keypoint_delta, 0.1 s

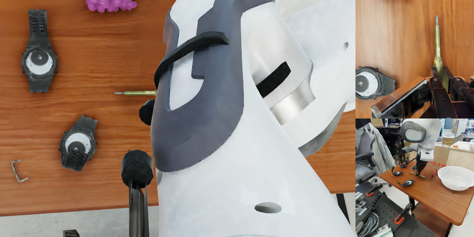R 188 697 128, -30 95 -1, -4 0 100, 12. Camera 719, 27 96 12, 96 -27 0

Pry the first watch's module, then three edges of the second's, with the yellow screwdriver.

R500499503498500510499501487
